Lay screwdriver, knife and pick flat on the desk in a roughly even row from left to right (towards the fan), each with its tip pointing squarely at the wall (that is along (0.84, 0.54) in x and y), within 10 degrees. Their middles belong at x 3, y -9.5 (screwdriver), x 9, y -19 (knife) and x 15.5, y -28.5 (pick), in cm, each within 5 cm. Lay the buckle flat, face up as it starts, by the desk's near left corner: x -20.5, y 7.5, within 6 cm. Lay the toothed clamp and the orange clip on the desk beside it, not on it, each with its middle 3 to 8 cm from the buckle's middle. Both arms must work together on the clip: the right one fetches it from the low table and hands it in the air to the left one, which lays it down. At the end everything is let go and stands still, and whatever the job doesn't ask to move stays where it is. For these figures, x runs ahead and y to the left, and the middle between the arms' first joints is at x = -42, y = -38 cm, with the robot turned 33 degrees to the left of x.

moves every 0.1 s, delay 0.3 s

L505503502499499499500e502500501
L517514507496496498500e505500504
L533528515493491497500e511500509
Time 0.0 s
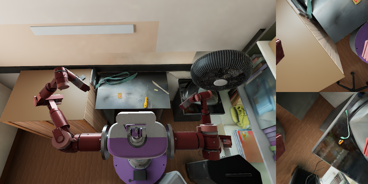C562 R595808384500596528580483558092e631789299 L398726385502596528578515440092e337719353

L547542520490487496500e518501513
L556556521489485496500e523503516
L559568520489482497500e526504517
L557577518489480499500e529505517
L552583514490480500500e531506517
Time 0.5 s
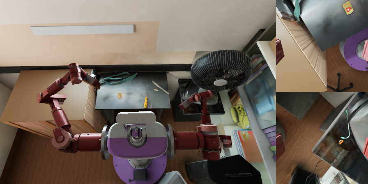C562 R595808384500596528580483558092e631789299 L415739393505598518588504452092e343719357

L544584509492481502500e530507515
L533579506494483503500e528507513
L524568503496485503500e523506510
L515553501498489503500e518505507
L506532500499494502500e510504503
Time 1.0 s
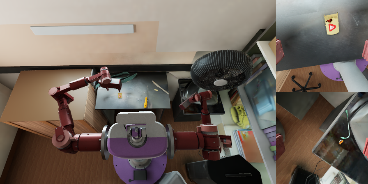C562 R595808384500596528580483558092e631789299 L444781402504600503599496488092e358722366

L501512499e503502501
L498503498
L498502498
L498502499
L497501499
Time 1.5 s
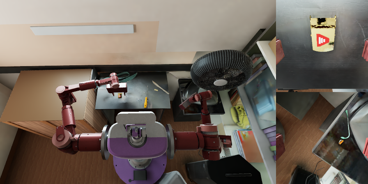C562 R595808384500596528580483558092e631789299 L450800403501600501600499502092e365724369

L497501499
hold
L499507500500500500466
L500512501500500500466
L500509500500500500487
L500508500
L500510500
L500510500
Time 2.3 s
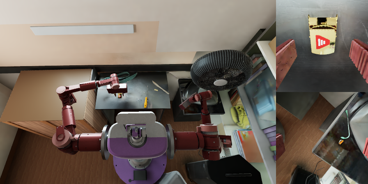C562 R595808384500596528580483558092e631789299 L450802403501600501600499502061e365726369

L499507500
L499505500
L500504500
L500503500
L500501500500500500460
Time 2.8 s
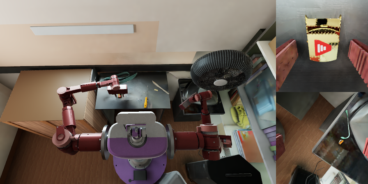C562 R595808384500596528580483558092e631789299 L450806403501600501600499502058e365728369

L500500500500500500460
L499500500500500500464
L499500499500500500468
L500500500500500500468
L500500500500500500468
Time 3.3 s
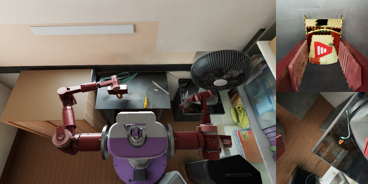C562 R595808384500596528580483558092e631789299 L450808403501600501600499502033e365728368

L500494500
L500488500
L500486500
L500486500
L500486500
L500490501
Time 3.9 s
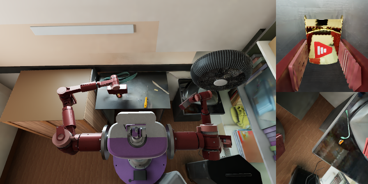C562 R595808384500596528580483558092e631789299 L450806403501600501600499502033e365728369

L500496500
hold
hold
hold
L488503495e489500495
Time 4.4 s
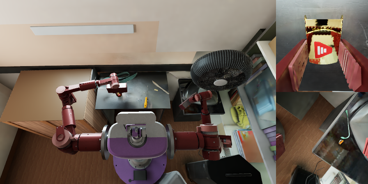C562 R595808384500596528580483558092e631789299 L450801403501600501600499502033e365725369

L463508482500501501490e464499483
L446511470e447498473
L457508474500501500490e456498475
L480503488e480499487
L496500498
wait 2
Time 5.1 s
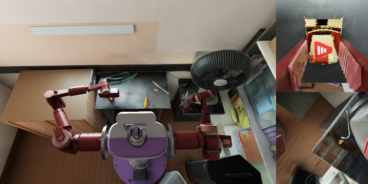C562 R595808384500596528580483558092e631789299 L432803393500600501600500501033e348724360

hold
L500505500
L499509500
L499507500
L500504500
L500504500
L500504500500500500517
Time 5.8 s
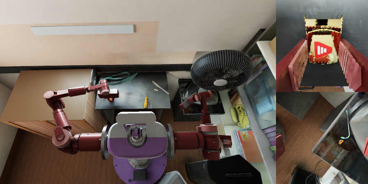C562 R595808384500596528580483558092e631789299 L432805393500600501600500500033e347725359

L500503500500500500517e500508498
L500501500500500500510e500508498
hold
L500494500
L500488500
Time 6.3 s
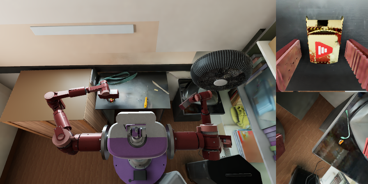C562 R595808384500596528580483558092e631789299 L432807393500600501600500500050e347726359

L500486500500500500480
L500486500500500500480
L500486500500500500493
L500492501e500503499
L500498501e500505499
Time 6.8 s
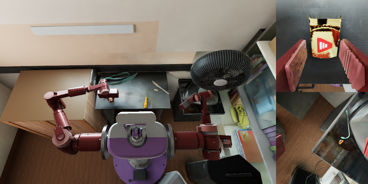C562 R595808384500596528580483558092e631789299 L431803393500600501600500501034e347726359

hold
hold
hold
R503501504500503501500e496502501
R513504515500512502500e484507503
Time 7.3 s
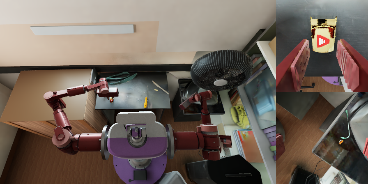C562 R595808384500596528580483558092e630790299 L432800393501600501600499500031e347725359

R523511523500523504500e469513506
R530521523498530506500e457515506
R532532515494533507500e451515507
R527542501491533507500e449512506
R519545491489529506500e452509504
R510541485489521505500e462505503
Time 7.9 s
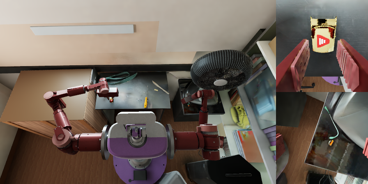C562 R605813393503596527594488531092e619794301 L432800393501600501600499500031e347725359

R503526488493512503500e477503501
R500510495497505501500e491501500
R499502500
hold
hold
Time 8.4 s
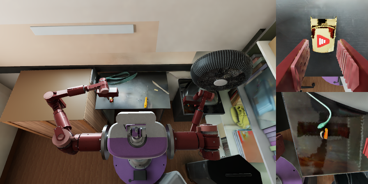C562 R615833389503600508599499486092e598798303 L432800393501600501600499500031e347725359

hold
R500505498500500500460
R499510498500500500460
R499512497500500500460
R499511497500500500470
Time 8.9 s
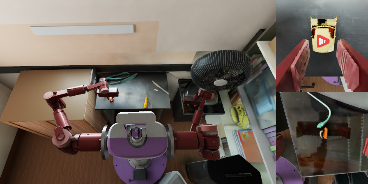C562 R615833389503600508599498485081e598798303 L432800393501600501600499500031e347725359

R499508498500500500487
R499507499500500501495
R500508500
R500505500
R499504500
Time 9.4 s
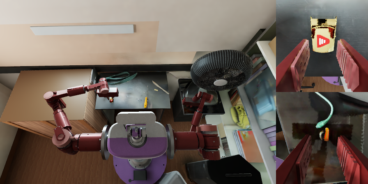C562 R615838388503600508599498485028e597799300 L432800393500600501600499500031e347725359

R500504500
R500503500
R500503500
R500502500500500500474
R500502500500500500474
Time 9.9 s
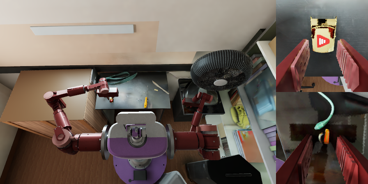C562 R615840388502600508599499484026e596799299 L432800393500600501600499500031e347725359

R498505496500500500491e498501496
R499500500500500500491
R499501500500500500491
R499495500
R499489499
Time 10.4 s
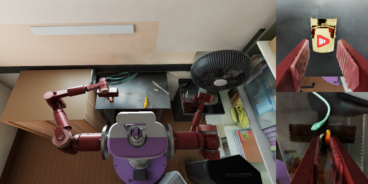C562 R616840388503600509599498484010e596799299 L432800393500600501600499500031e347725359

R499486500
R500486501
R500490501
R500496500
hold
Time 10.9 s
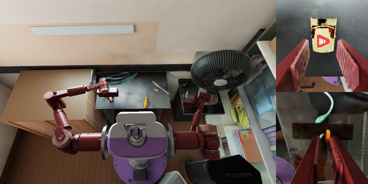C562 R614838387503600507599499484010e596799299 L432800393500600501600499500031e347725359

hold
hold
R491493506501496502491e500499504
R468476518506487507491e497498511
R443455528513477511491e494497518
R429440529517469512491e493496522
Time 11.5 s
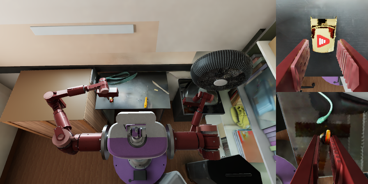C562 R613835387502600508599499485010e596799301 L432800393500600501600499500031e347725359

R427435522517467511491e493495525
R439443512515472509491e494495522
R463463505510482505491e496497513
R486486501504493502491e498499505
R498497500
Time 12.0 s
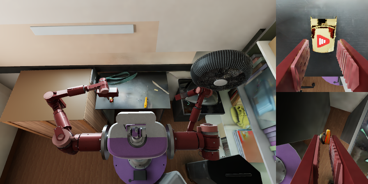C562 R582809399474593526592516536010e594797310 L432800393500600501600499500031e347725359

hold
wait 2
R485500501503495501491e496501498
R447497503510483505491e486504490
R404490499518470510491e475506483
R377479489523464514491e469506477
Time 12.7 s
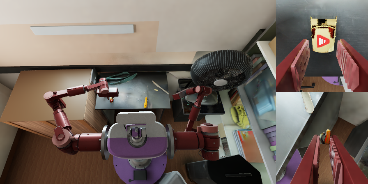C562 R574802400467590529586516548010e592797312 L432800393500600501600499500031e347725359

R372467479524466518491e468504476
R392463473521473517491e472503478
R434474479512484512491e482501486
R476489491504494505491e493500495
R497498499
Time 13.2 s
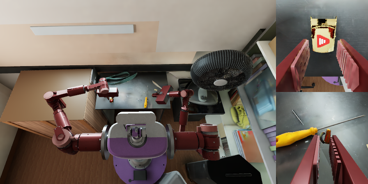C562 R519791395431566530543504590010e580799304 L432800393500600501600499500031e347725359

hold
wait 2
L516498501499503496500e506500504
L557493503496509487500e523501515
L603482504493515477500e544501525
L633467500493518469500e558501529
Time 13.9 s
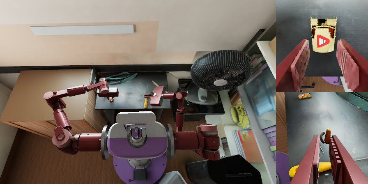C562 R507785391423558527533500594010e576799301 L433800393502600501600498499031e349726360

L638455496494517467500e561500525
L616454496496512472500e554499518
L575467493498507482500e536499510
L529486495499503493500e514499504
L504497500
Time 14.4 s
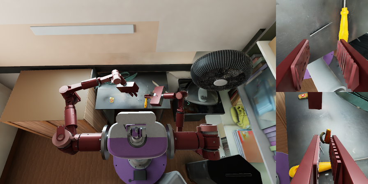C562 R507785391423558527533500594010e576799301 L491785394546587484584451475030e371726371

hold
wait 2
L500503499500500500493
L501505499500500500493
L501506499
L501505500
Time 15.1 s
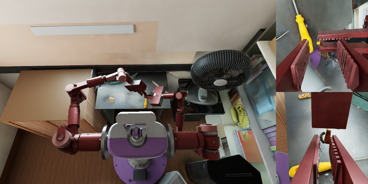C562 R507785391423558527533500594010e576799301 L505779392555581481576442472028e380726373

L500504500
L500504499
L501504499
L501504499
L500503499
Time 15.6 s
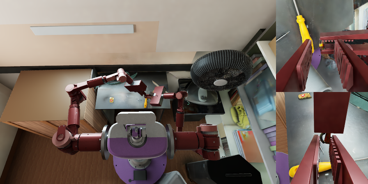C562 R507785391423558527533500594010e576799301 L505781392555581481576442472024e380727373

L500502500
L500503500
L501503500
L501502500
L500501500500500500476
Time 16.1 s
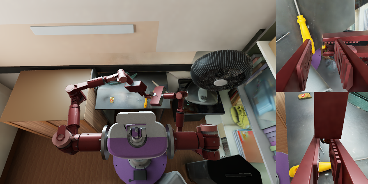C562 R507785391423558527533500594010e576799301 L506782392555581481576442472024e380727373

L500500500500500500476
hold
hold
hold
R500500500500500500533
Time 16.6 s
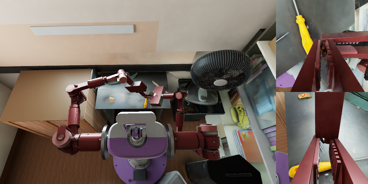C562 R507786391423558527533500594010e576799301 L506783392555581481576442472005e380728373

R500500499500500500533
R500500500500500500516 L500499500
L500498500
L500498500
L500497500
L500497499
L500497500
L500498500
L500498500
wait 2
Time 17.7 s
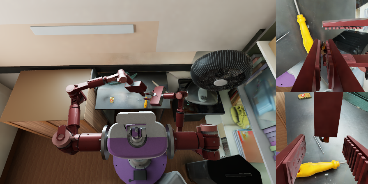C562 R507786391423558527533500594042e576799301 L506783392555581481576442472005e380728373

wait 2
L493502504500498501496e494501498
L474510515500491502496e477506493
L449520526500483503496e455511484
L428527531500477504496e440513474
L413531531500473505496e432513464
